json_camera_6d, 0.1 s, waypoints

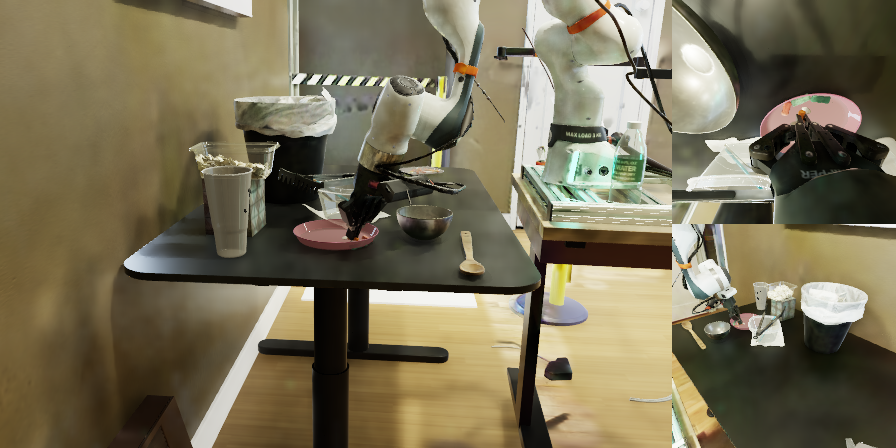R 37 19 1310, -29 82 50, -72 17 -68, 8. Camera 388, 0 -96 -27
{"arm": {"position": [0.037, 0.019, 1.310], "rotation": [0.637, 0.552, -0.538, -0.716, 0.166, -0.678], "gripper": 0.008}}

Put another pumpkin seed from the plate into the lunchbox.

{"arm": {"position": [0.037, 0.017, 1.311], "rotation": [0.638, 0.551, -0.539, -0.717, 0.169, -0.676], "gripper": 0.000}}
